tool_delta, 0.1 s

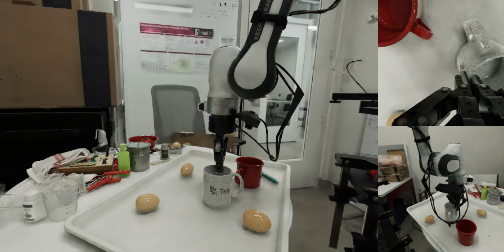R 92 238 577, 0 100 0, -27 0 -96, 5. Camera 326, 0 18 98, 100 -1 0

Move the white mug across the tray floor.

R500500500500500500498
